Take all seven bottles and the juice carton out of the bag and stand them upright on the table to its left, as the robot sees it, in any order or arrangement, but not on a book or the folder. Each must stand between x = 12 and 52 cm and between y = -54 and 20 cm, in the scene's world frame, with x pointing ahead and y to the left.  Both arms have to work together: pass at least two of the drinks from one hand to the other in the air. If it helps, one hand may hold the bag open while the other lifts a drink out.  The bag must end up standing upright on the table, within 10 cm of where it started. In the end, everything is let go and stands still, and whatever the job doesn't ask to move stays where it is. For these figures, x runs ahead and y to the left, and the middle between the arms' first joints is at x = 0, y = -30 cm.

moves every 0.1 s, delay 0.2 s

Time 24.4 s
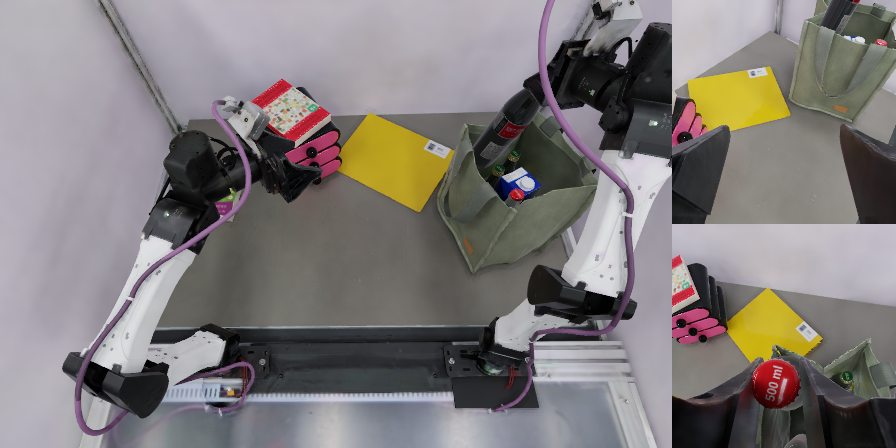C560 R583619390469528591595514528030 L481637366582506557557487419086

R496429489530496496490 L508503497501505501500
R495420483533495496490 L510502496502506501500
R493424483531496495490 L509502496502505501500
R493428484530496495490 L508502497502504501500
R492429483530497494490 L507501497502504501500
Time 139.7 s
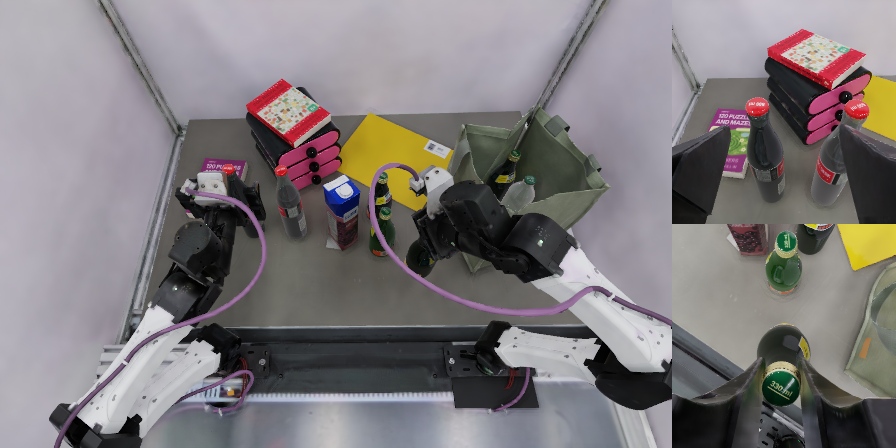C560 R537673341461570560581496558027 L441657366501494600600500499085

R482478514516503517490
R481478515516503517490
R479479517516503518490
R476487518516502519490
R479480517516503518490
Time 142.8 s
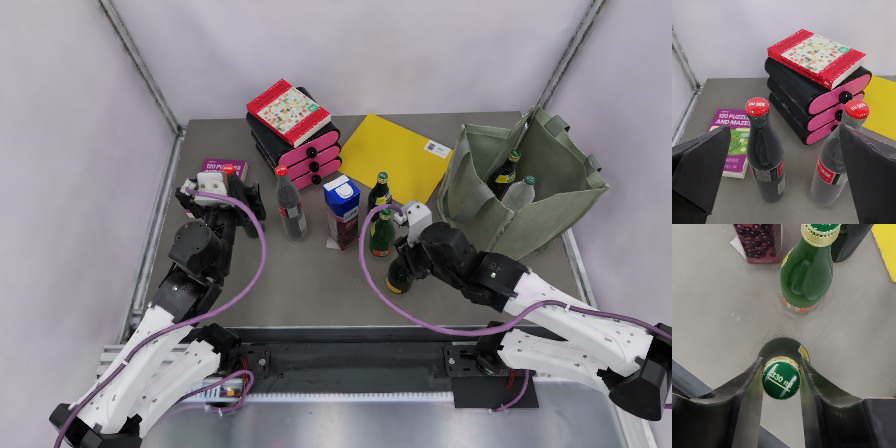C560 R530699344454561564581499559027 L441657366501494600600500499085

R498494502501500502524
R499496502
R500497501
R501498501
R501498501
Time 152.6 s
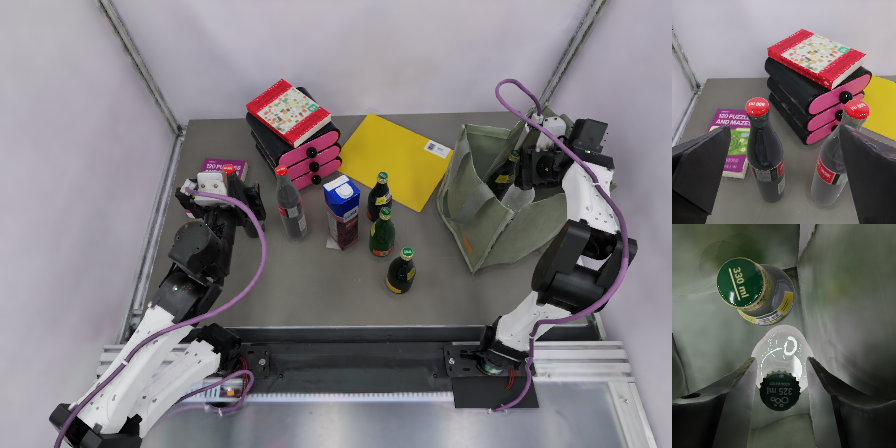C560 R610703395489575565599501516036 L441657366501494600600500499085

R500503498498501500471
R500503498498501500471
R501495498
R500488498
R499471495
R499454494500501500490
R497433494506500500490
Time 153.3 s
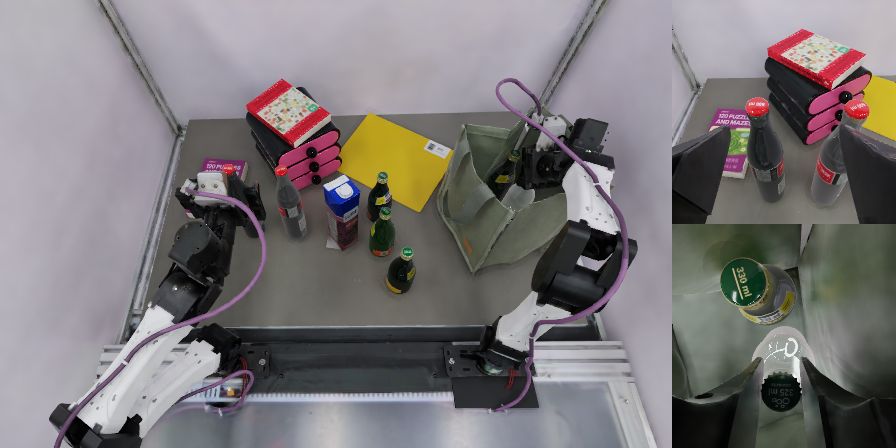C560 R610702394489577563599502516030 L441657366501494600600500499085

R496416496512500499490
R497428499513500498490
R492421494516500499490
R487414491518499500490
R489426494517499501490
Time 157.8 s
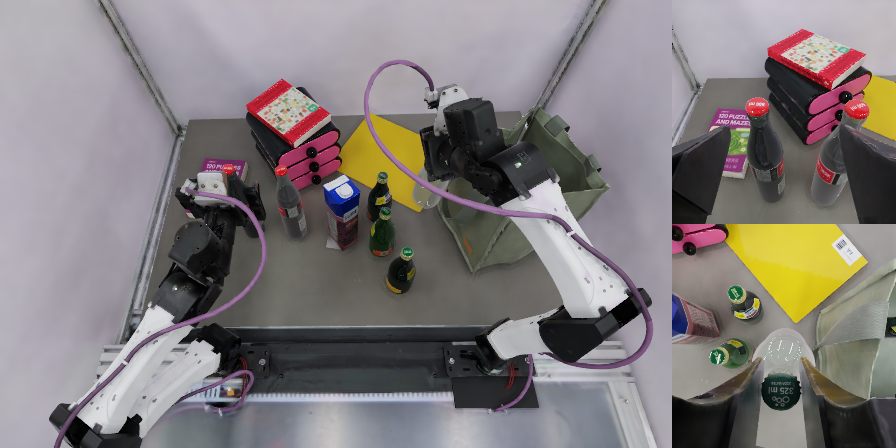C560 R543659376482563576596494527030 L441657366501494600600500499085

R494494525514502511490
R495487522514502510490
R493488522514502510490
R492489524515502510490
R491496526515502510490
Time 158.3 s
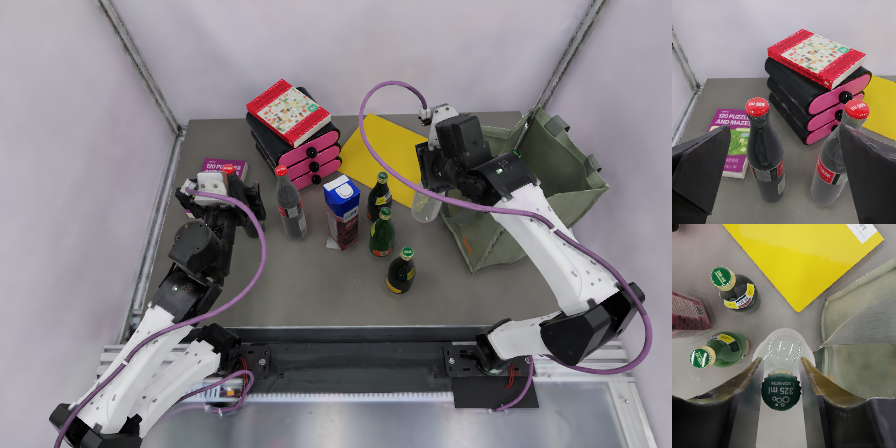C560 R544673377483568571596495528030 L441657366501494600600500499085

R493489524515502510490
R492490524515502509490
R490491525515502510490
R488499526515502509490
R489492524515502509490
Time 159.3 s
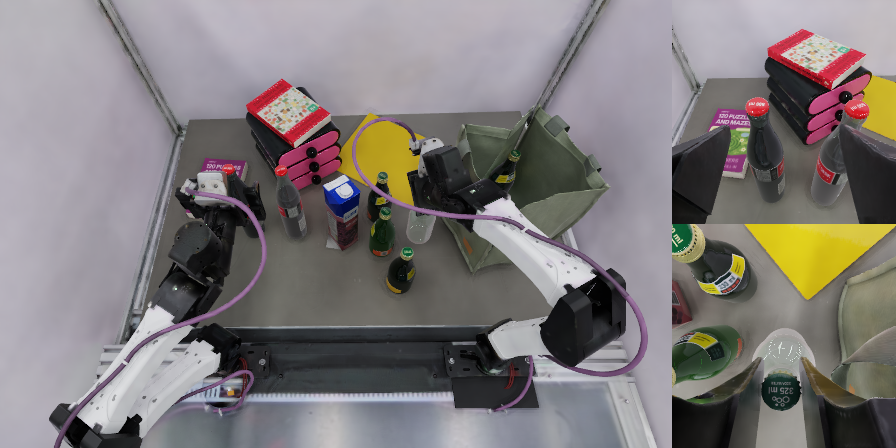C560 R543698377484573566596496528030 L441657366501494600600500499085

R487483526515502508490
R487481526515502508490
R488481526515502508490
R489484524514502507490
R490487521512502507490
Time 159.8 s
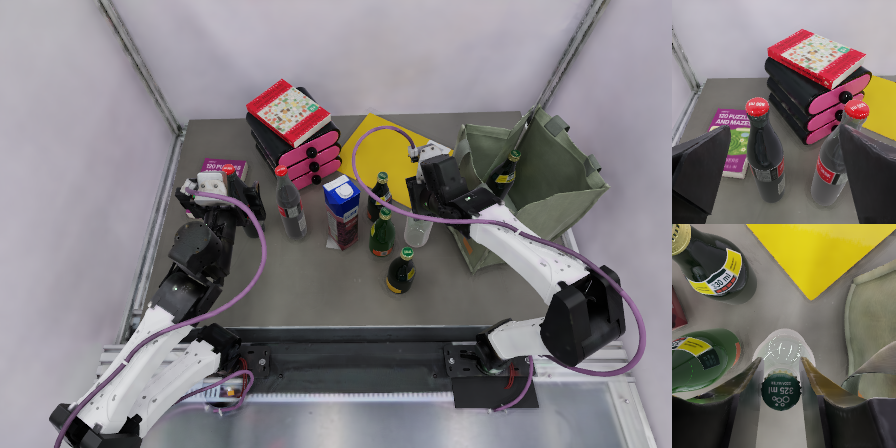C560 R543702378483572567596497527030 L441657366501494600600500499085

R491491518511502506490
R492493516510502505490
R493493514508502505490
R494494512507502504490
R494494510505502503490
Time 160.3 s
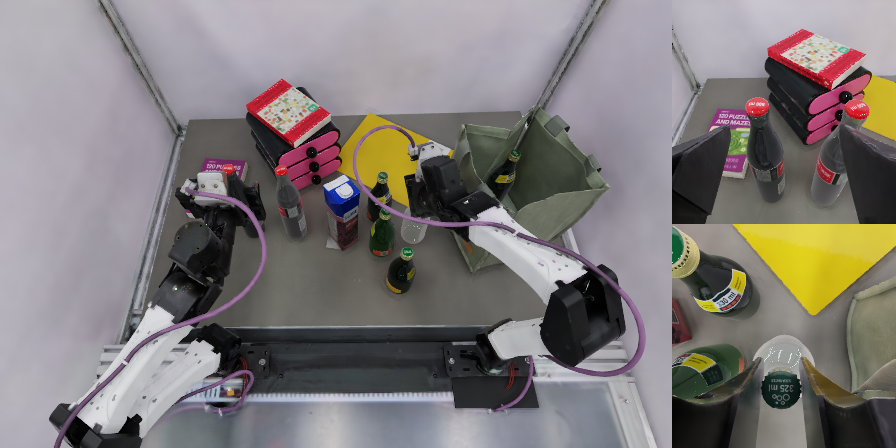C560 R542702381481567572596499527030 L441657366501494600600500499085

R495494510505502503490
R495494509505502503490
R495494509505502503490
R495494509505502503490
R495494508504501503490
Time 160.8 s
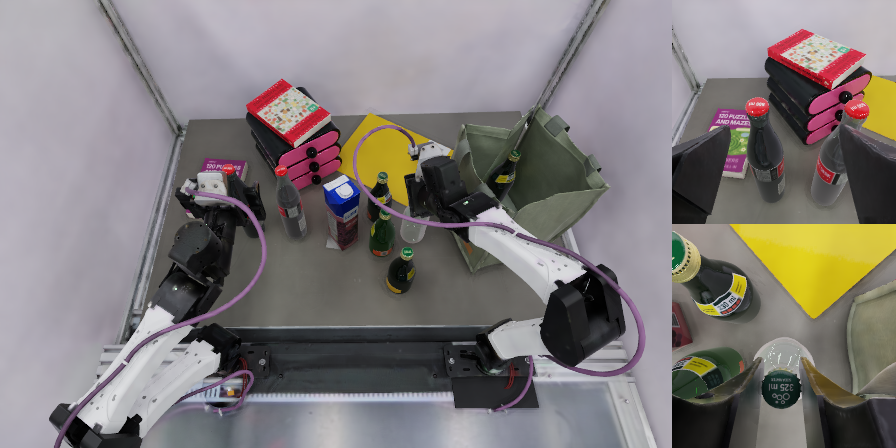C560 R541702381481566573596499526029 L441657366501494600600500499085

R496494507504501502490
R497494505503500501490
R498494504
R499495503
R499495502
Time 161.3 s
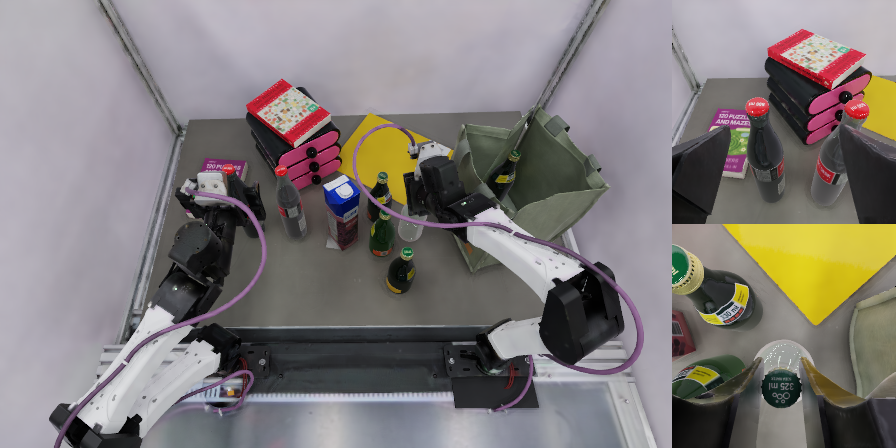C560 R540702383481564574597500525029 L441657366501494600600500499085

R500495502
R500495502
R500495502
R500495502
R500495502
R500495502
R500495502
R499496502
R499496502
R500496502
R500496502
R499496502
R499498502
R500501502
R500501502501500501524
R500502501501500501524
R500503500500500500523
R504510493496500498500
R506516489493500496500
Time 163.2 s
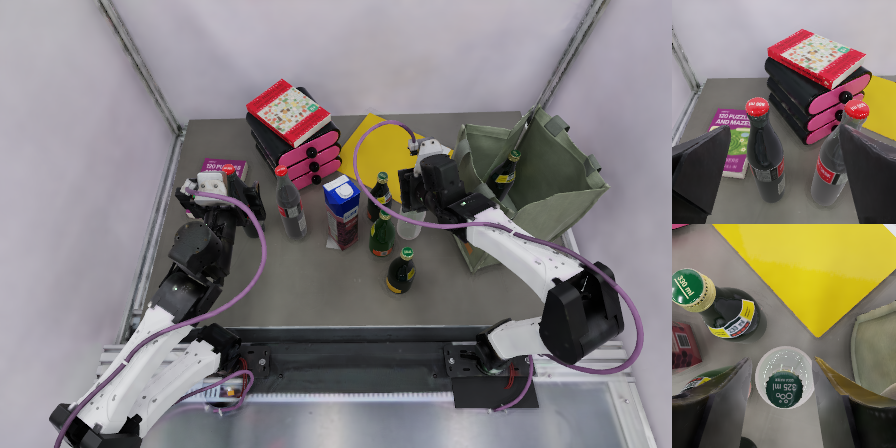C560 R539698386478557579597502525052 L441657366501494600600500499085

R507518487492500496500
R507519487492500496500
R507507483492500496500
R508495480492500496500
R508471478493500497500
R507449480495501498500
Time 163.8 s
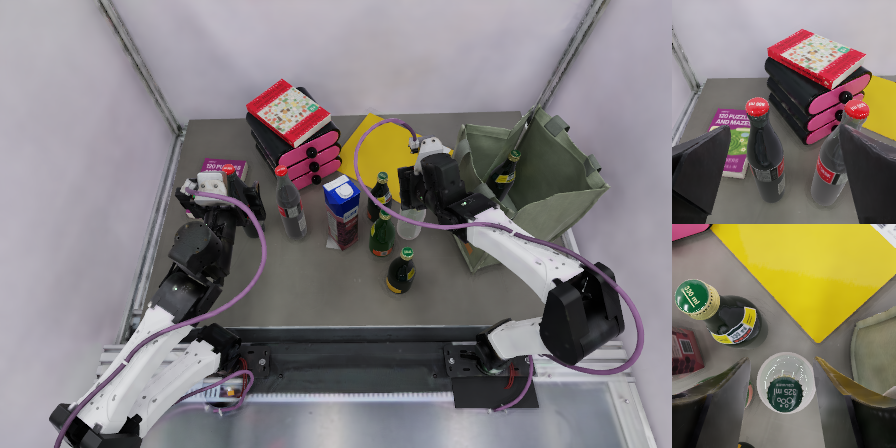C560 R539698385479558578597501525052 L441657366501494600600500499085

R508436484495502498500
R513438485493503497500
R520447488489504496500
R525457492486505495500
R534471499483505494500
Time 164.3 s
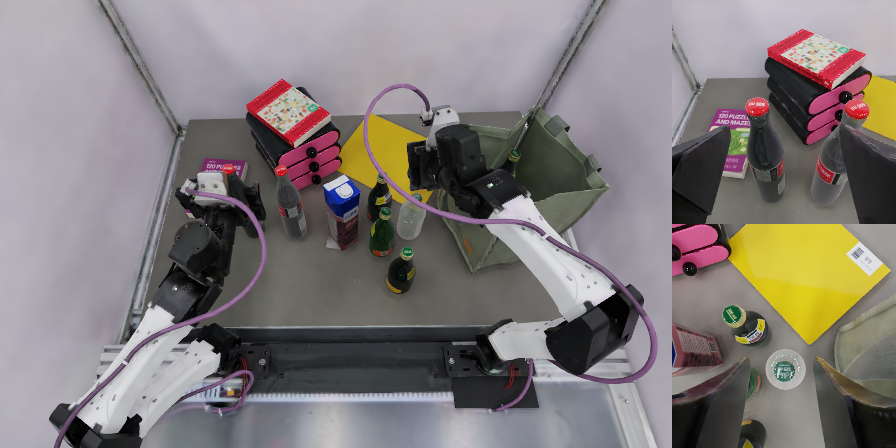C560 R541670383478554582597502524052 L441657366501494600600500499085

R542481503482505494500
R546497502482503495500
R544508501483501496500
R541517501484499496500
R524519499486497498500
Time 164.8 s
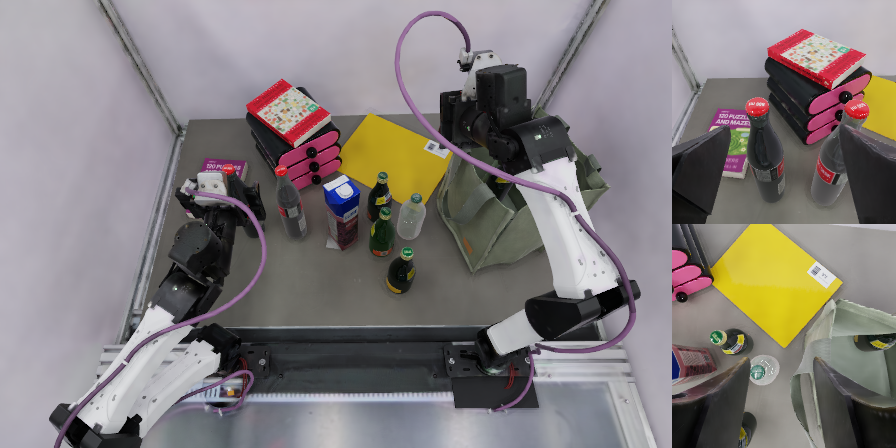C560 R555648388488557582599501513052 L441657366501494600600500499085

R523521503488497499500
R525524505489497500500
R533524509490498500500
R527521508491498500500
R522525509492497501500
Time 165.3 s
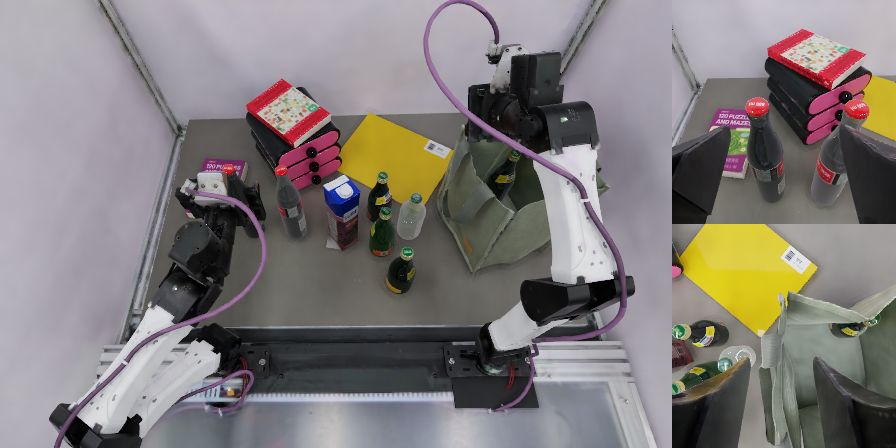C560 R569650390493563577600499510052 L441657366501494600600500499085

R520529510492497501500
R527534513493498502500
R523533513493499502500
R520538516494498502500
R517539518495497502500
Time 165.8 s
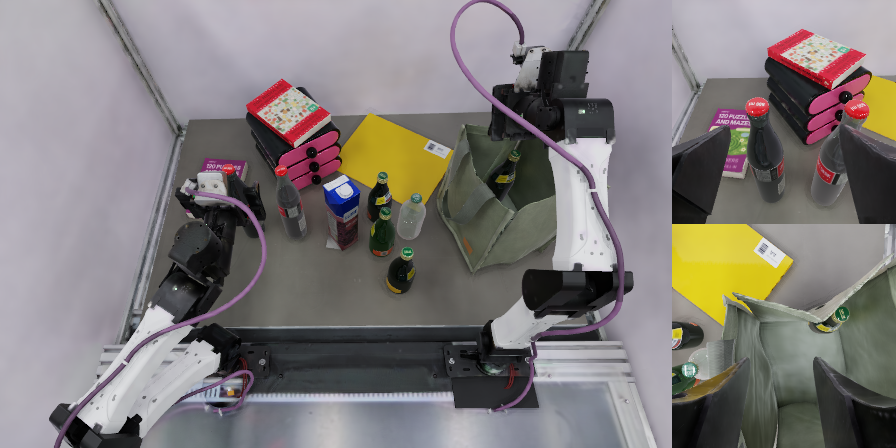C560 R582655393497567574600498506052 L441657366501494600600500499085

R521542519495498503500
R527544519495500503500
R526545521496500503500
R519542518496498503500
R515539517497498503500
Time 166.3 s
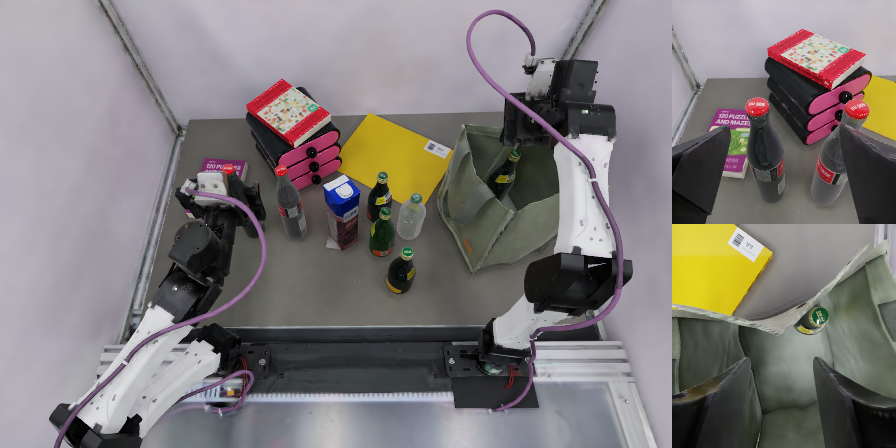C560 R592666398499570571600499503052 L441657366501494600600500499085

R512534515498498503500
R511532513498498503500
R509530511497498503500
R508529510497498503500
R506528508496498503500
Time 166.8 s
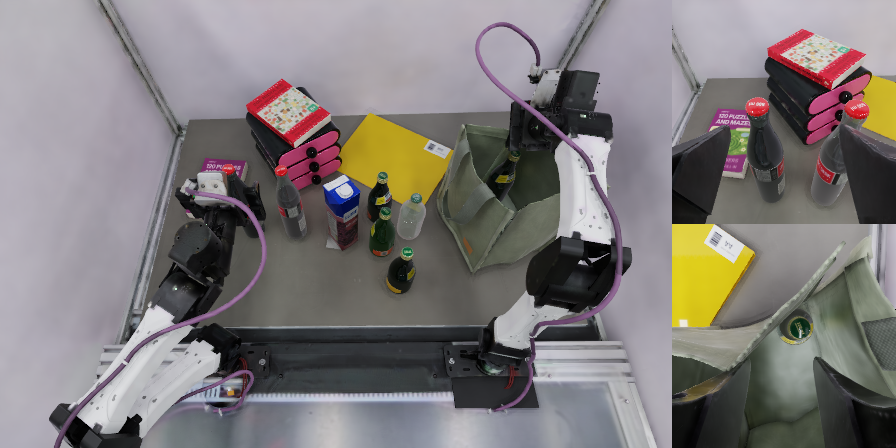C560 R599675402500571571600498501052 L441657366501494600600500499085

R504527506496498503500
R504525505496498503500
R503526504496498504500
R504526504496498504500
R503526504496498504500
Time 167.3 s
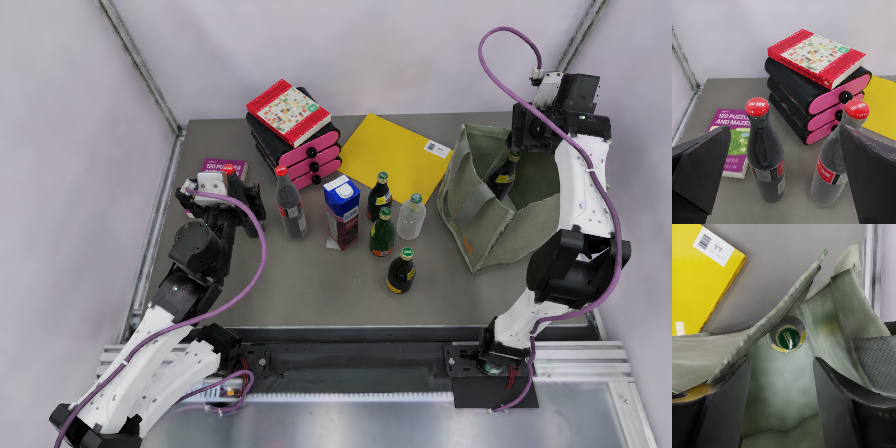C560 R602678404501570571600498501052 L441657366501494600600500499085

R501524503495498504500
R499521502495498504500
R498520501496498504500
R498518500496498504500
R498517500496498504500
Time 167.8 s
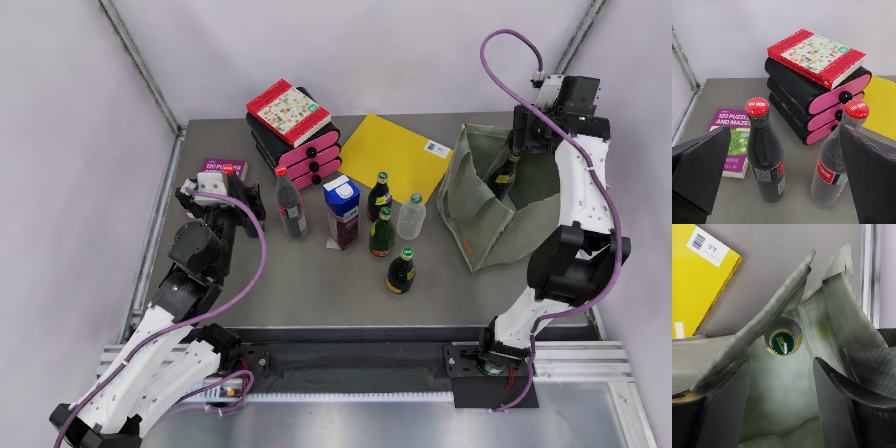C560 R604681405501571571600498500052 L441657366501494600600500499085

R498516499496498503500
R498513499497499502500
R498508498
R498501499
R500498500
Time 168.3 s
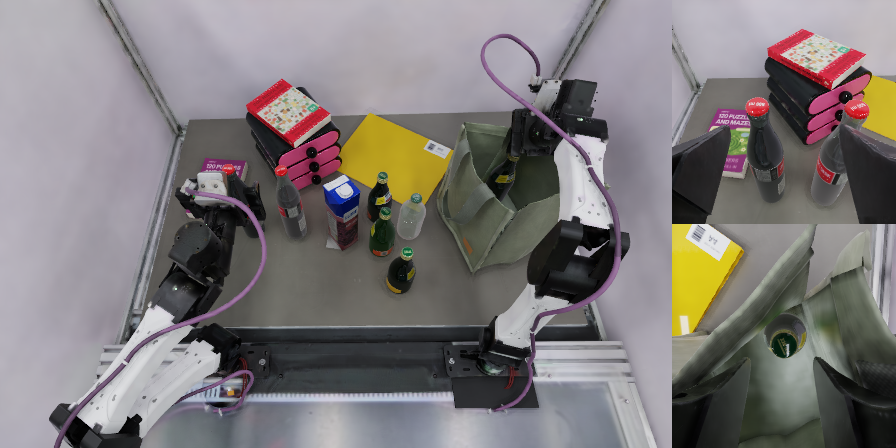C560 R603685405498573568600501502052 L441657366501494600600500499085

R500497501
R500497501
R500497500
R500497500
R500497500
R500498500
R500498500
R500498500
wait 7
R501507503
R502516506
R502524508
R502528508
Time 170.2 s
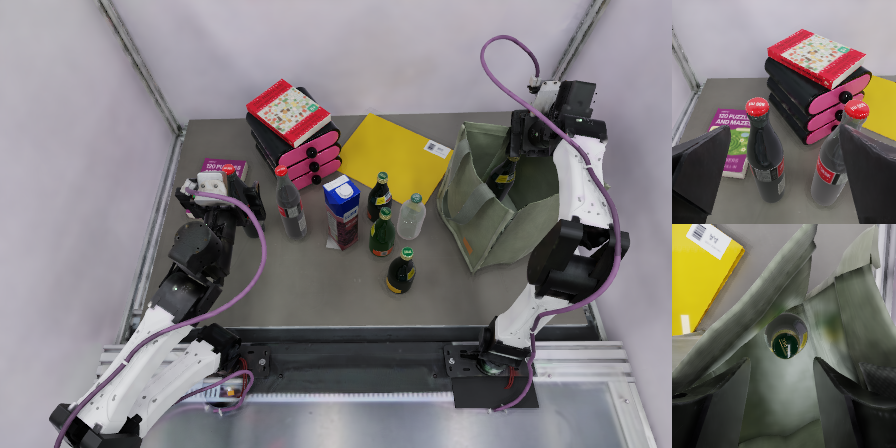C560 R603686406498573569600501502052 L441657366501494600600500499085

R502525510
R502522509
R502521509
R502522508
R502523507
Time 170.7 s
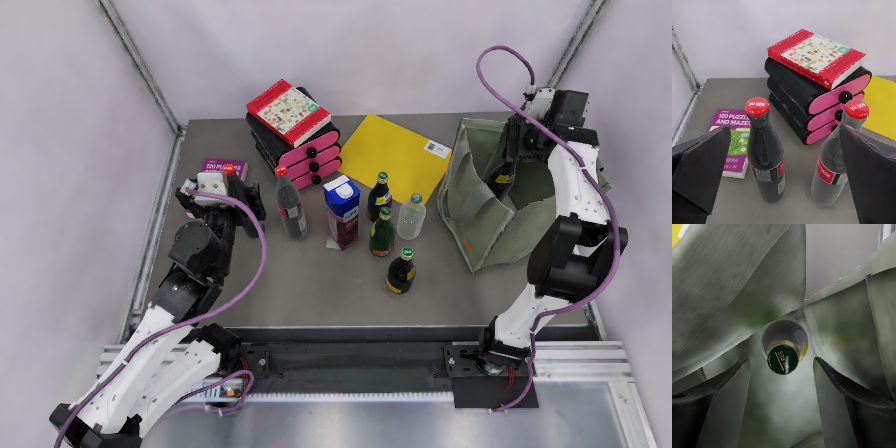C560 R604692408498572570600500502052 L441657366501494600600500499085

R501522506
R501522505497500501500
R500522505497500501500
R500520504497500501500
R500519503497500501500
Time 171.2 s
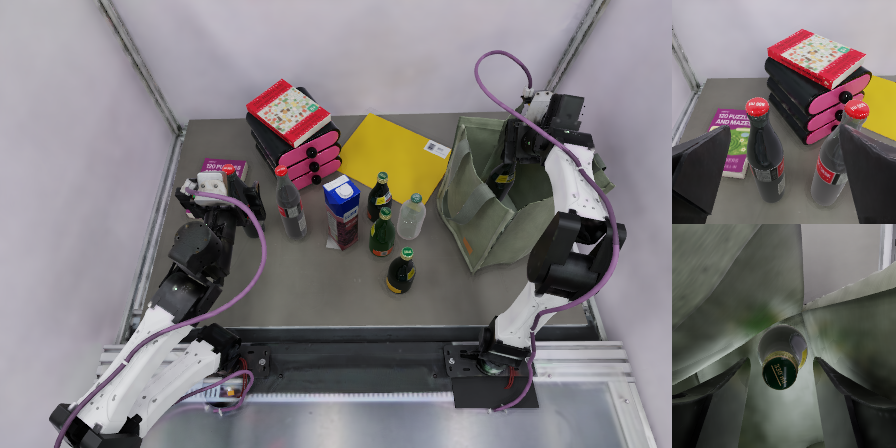C560 R604695409499571570600500502052 L441657366501494600600500499085

R500516502497500501500
R499514501497500501500
R499514501497500501500
R499515501497500501500
R499514501497500501500
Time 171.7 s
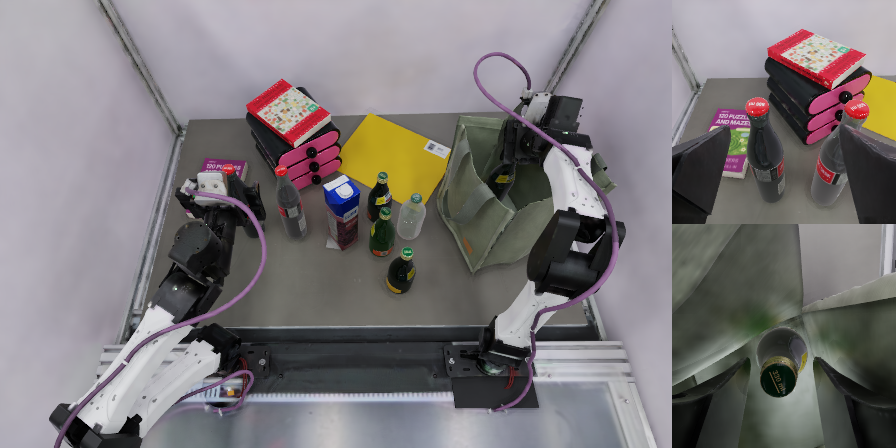C560 R604697410499571570600500502052 L441657366501494600600500499085

R499510500
R499503500
hold
R499498500
R499498499
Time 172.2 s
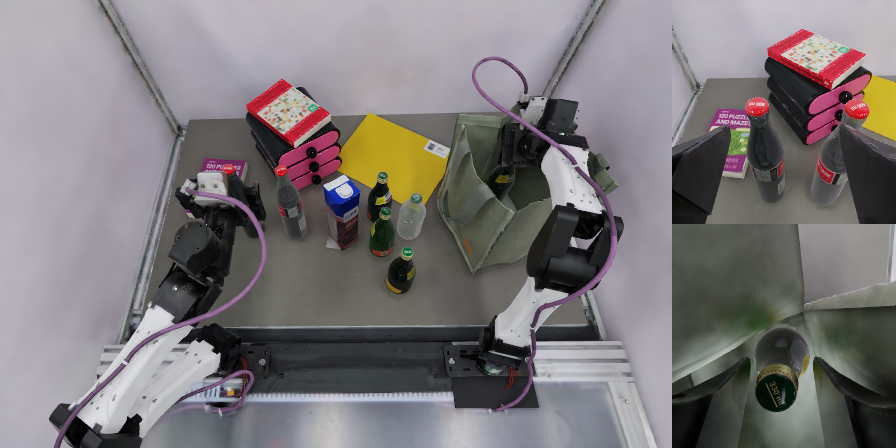C560 R604701410498573568600501502052 L441657366501494600600500499085

R499498500
R499498500
R499498500
R499498500
R500498499
R500498499
R500498500
R499498500
hold
R500498500
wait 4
R500498499500500500460
R500498499500500500460
R500498499500500500460
R501498499500500499471
R501498499500500499471
R501499499500500499470
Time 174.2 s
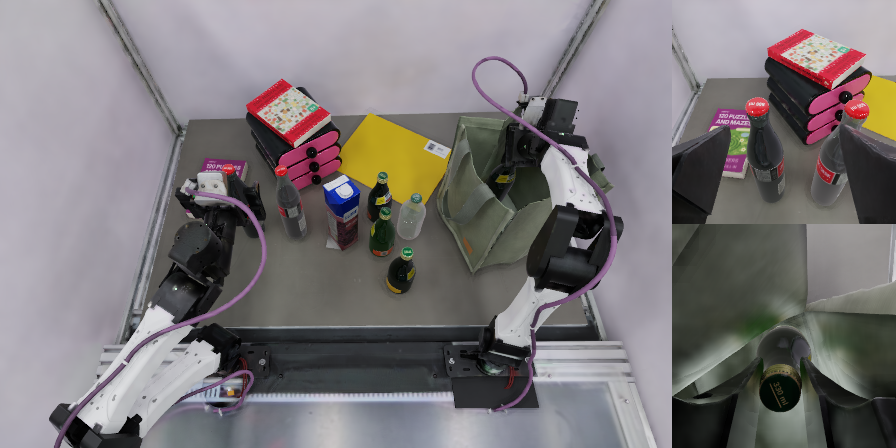C560 R604701410498573568600501502031 L441657366501494600600500499085

R501491499
R501483499
R500467496501500500490
R499450495503500499490
R498429493509499499490
R498412492515499498490
R499423496516499498490
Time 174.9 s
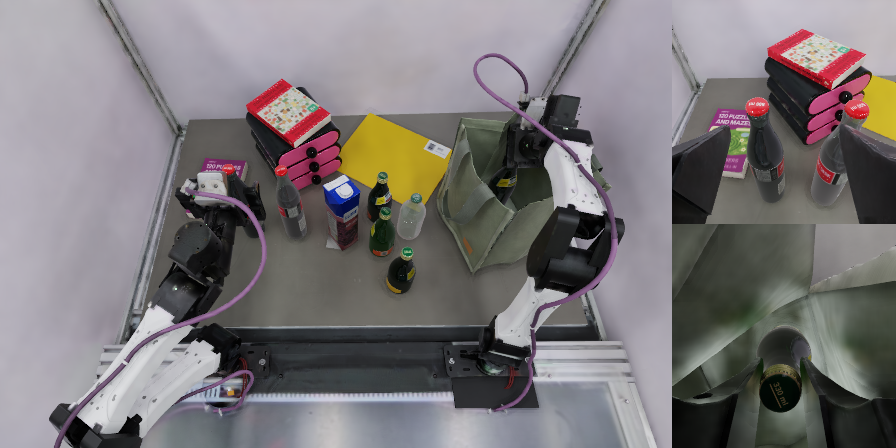C560 R603698406497578563600503501031 L441657366501494600600500499085

R496416489518498498490
R493411486520497499490
R494427490517497499490
R492419486520497500490
R491414483522497500490
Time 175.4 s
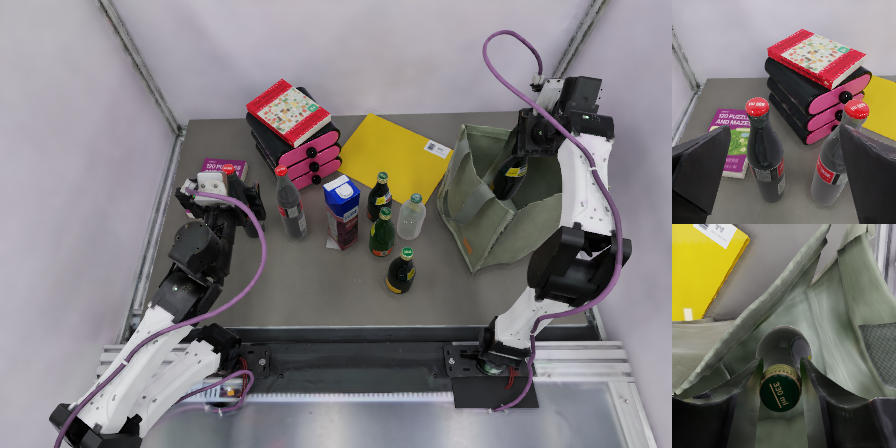C560 R601679401497574567600502502031 L441657366501494600600500499085

R493427488519497500490
R491419485522497500490
R489414482524497500490
R492428487521497500490
R488420483523497500490
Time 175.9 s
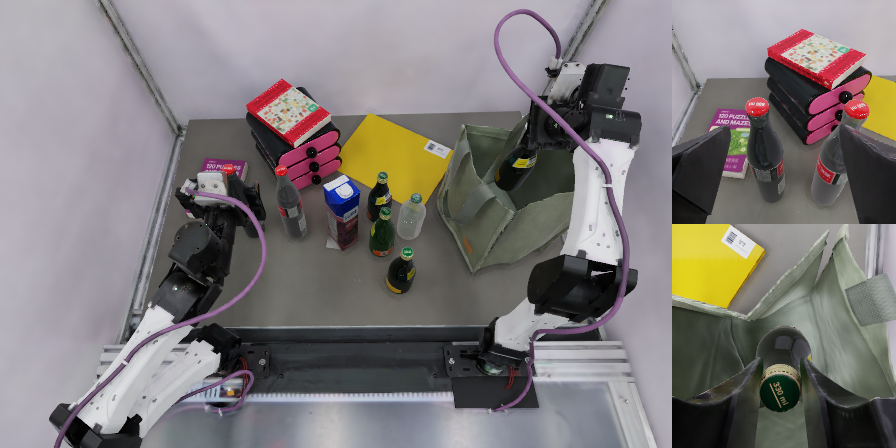C560 R598660392495567574600502504031 L441657366501494600600500499085

R486415481525496500490
R488428487522497500490
R483421484525496500490
R479416481527496501490
R482428487524496501490
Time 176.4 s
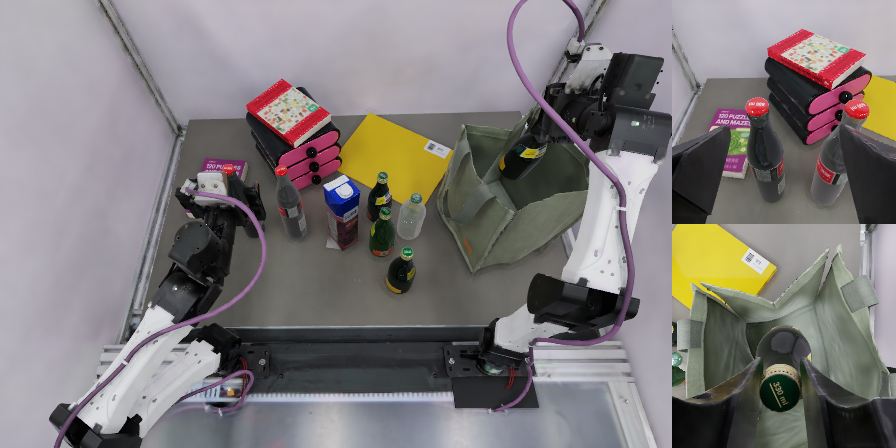C560 R595644385494559581600502506031 L441657366501494600600500499085

R475423483526495501490
R466422480528494501490
R470433485524494501490
R470437484524495500490
R473441484524498500490
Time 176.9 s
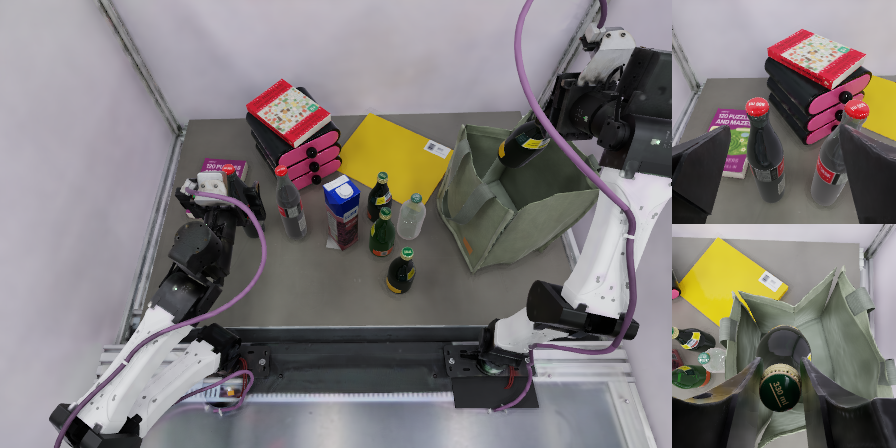C560 R585628376489547588599504511031 L441657366501494600600500499085

R471444486524498500490
R465447484523498500490
R465451485521500501472
R466454488520501502474
R480459496518504503474
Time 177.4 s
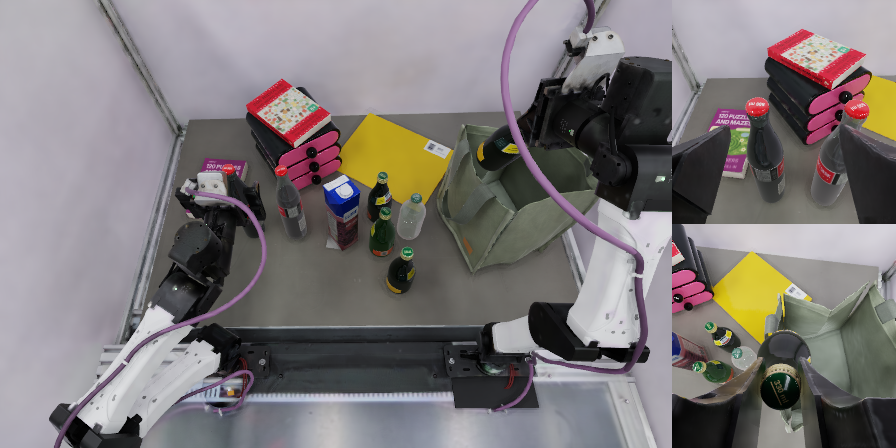C560 R573620367483540590598502518028 L441657366501494600600500499085

R483465497516506504474
R483467496515508504490
R480468494515507504490
R476477492513505506490
R481486495510508507490
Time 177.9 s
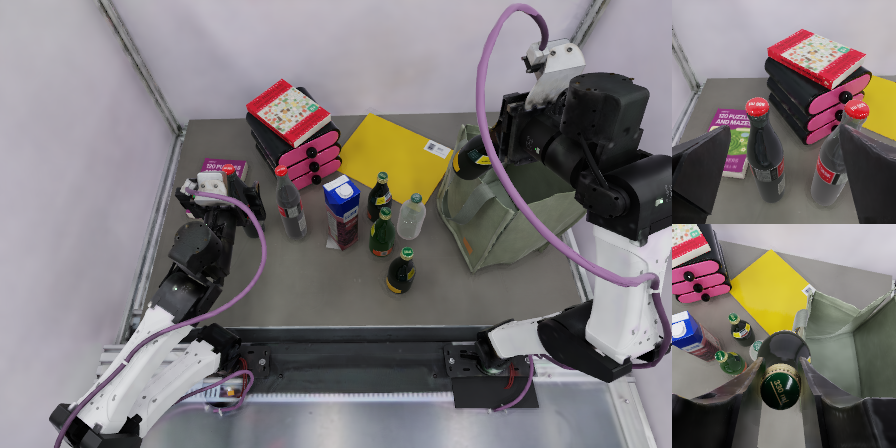C560 R558620360478539589597497525028 L441657366501494600600500499085

R488498500507509506490
R490504504506509508490
R495500510507509509490
R497502513508509510490
R496501515509507511490
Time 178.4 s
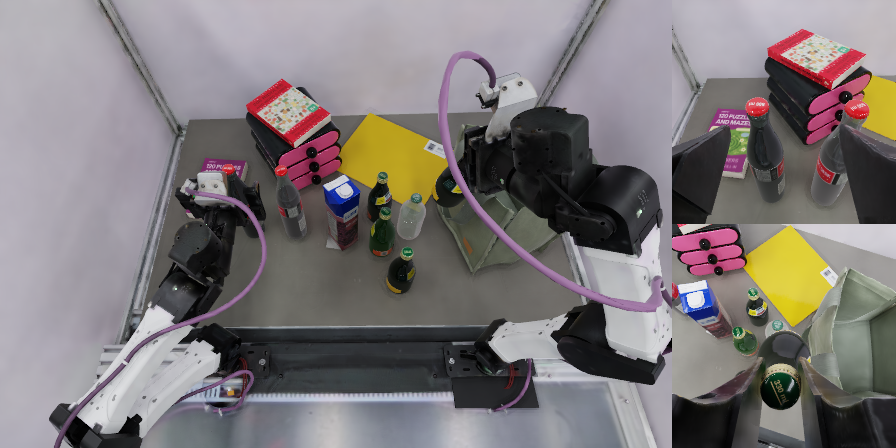C560 R549629352477547585595493530028 L441657366501494600600500499085

R495507516508506511490
R494497517509505511490
R493498520509504512490
R492502522509503512490
R493511522508502512490
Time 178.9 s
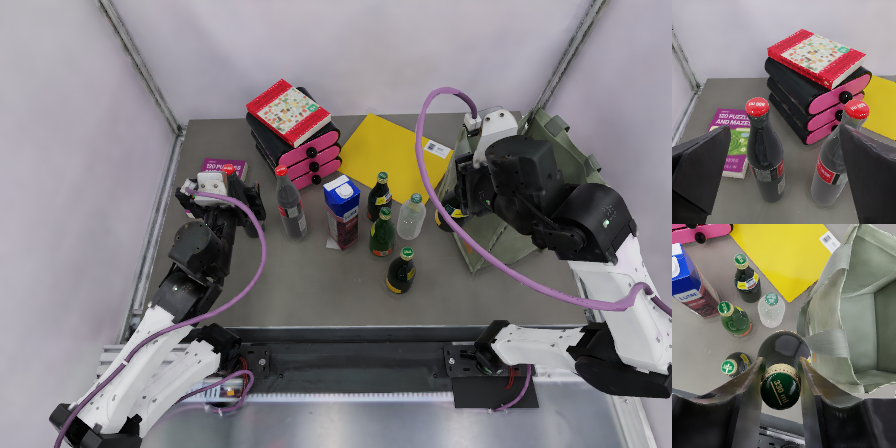C560 R551644351481555582596492527028 L441657366501494600600500499085

R492502520509502510490
R491502521509501510490
R490502524510500510490
R491511526509500510490
R492504523510500509490
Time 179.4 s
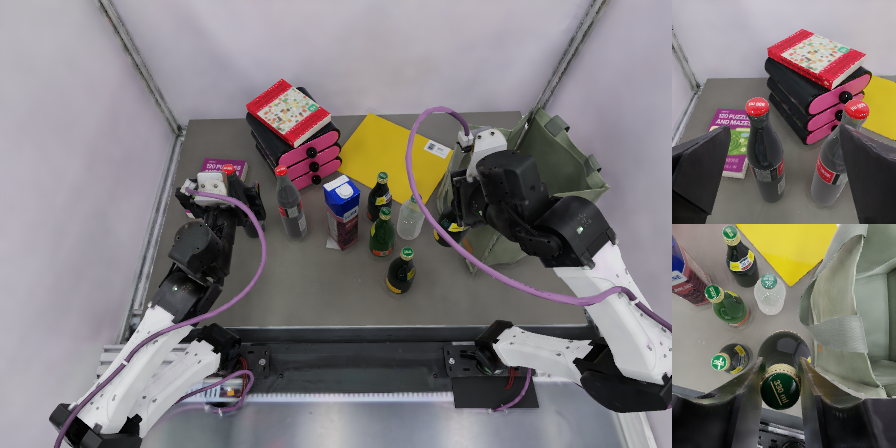C560 R552658352482560578596495526028 L441657366501494600600500499085

R490504524510499508490
R489504526511499508490
R490511528511499508490
R491504526511500507490
R489505526511499507490
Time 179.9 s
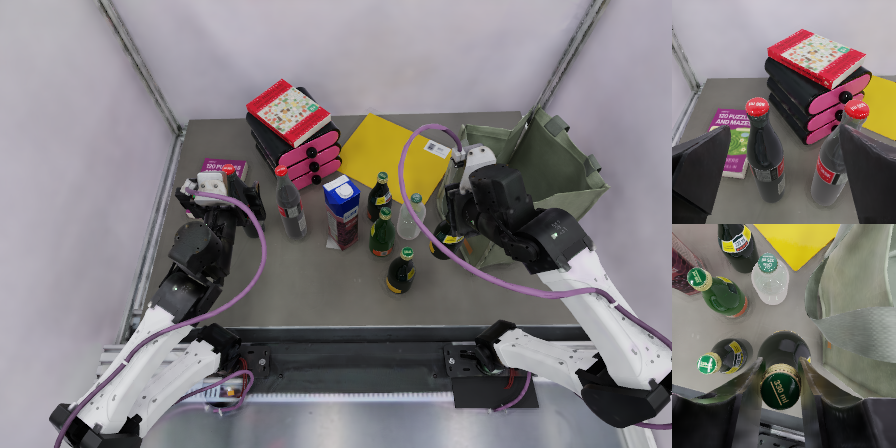C560 R553672352482565574596497526028 L441657366501494600600500499085

R487505527512499507490
R487512529512500507490
R489505527512500506490
R488504526512500506490
R488500527513500507490
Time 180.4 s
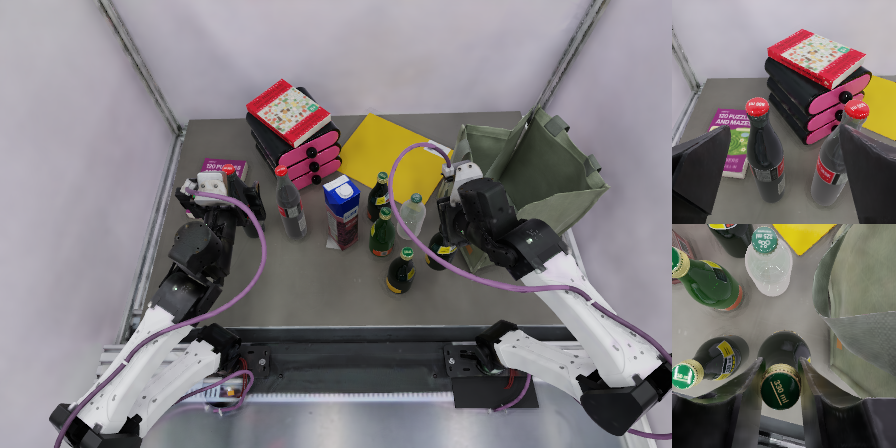C560 R553686353482569570596498527028 L441657366501494600600500499085

R487502527514500508490
R488501525513500507490
R490494525513501507490
R490488525514501507490
R490485525515501507490
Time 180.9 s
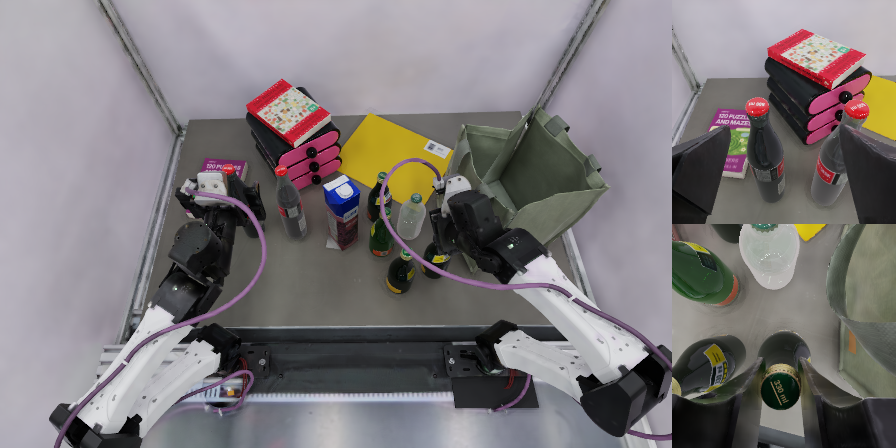C560 R552698354482571568596498528028 L441657366501494600600500499085

R490486524514501507490
R491487522513501507490
R492489521512501506490
R493492519511501505490
R494495518510501504490
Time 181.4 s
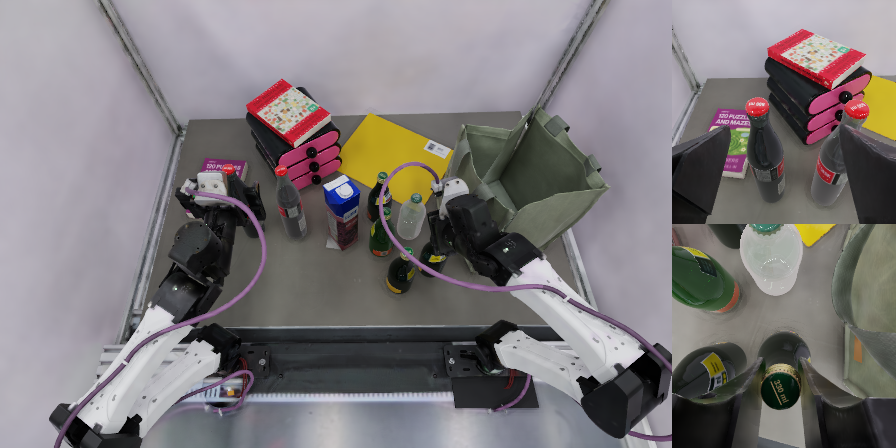C560 R550700356480568570596499528028 L441657366501494600600500499085

R495495516509501504490
R495495515507501503490
R496495513506501503490
R496496513506501502490
R496496513506501502490
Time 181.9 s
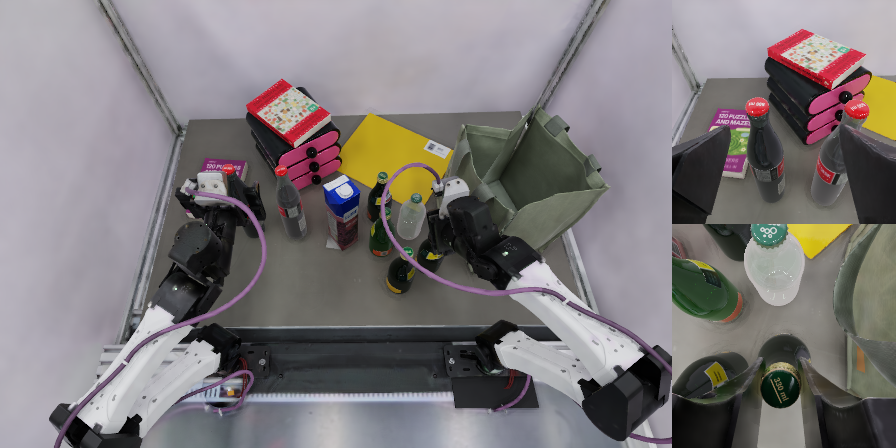C560 R550700357479565573596500528028 L441657366501494600600500499085

R496496513506501502490
R497495512505501502490
R498496510504501501490
R499496508503501501490
R500496506
